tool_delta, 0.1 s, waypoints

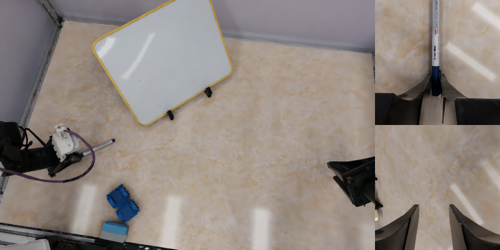R 371 633 96, 1 76 65, 50 56 -66, 45. L -337 734 155, 60 73 33, 46 3 -89, 12. Camera 757, -1 95 33, 100 1 0

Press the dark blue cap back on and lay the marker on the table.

R502500501501499501501 L500516506497505496488
